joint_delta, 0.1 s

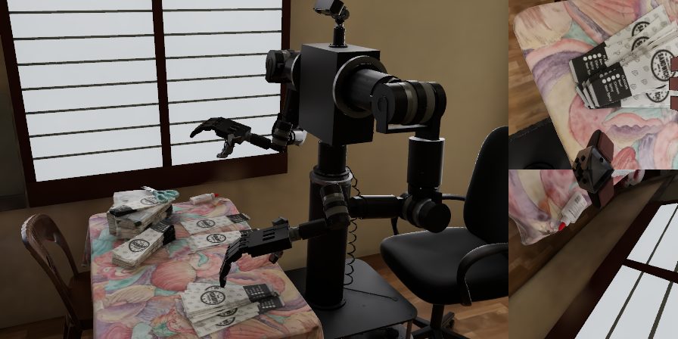R joints 95 -78 -132 -109 -90 86 63, 353 -473 239, 93 1 -38, 1 -100 0, 117, tips -37 84 168, 68 210 227, 65 238 202, 65 258 170. L joints 88 83 89 96 131 33 45, 425 340 89, 5 -86 -52, -80 -35 50, 117, tips -32 -92 163, 54 -217 211, 48 -243 186, 46 -261 153. Camera 947 1677 957, -32 -88 -34, -94 34 0

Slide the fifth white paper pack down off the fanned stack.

Rt500500499i500500500m500500500r499500500 L556500440519523471495499t500500500i500500500m500500500
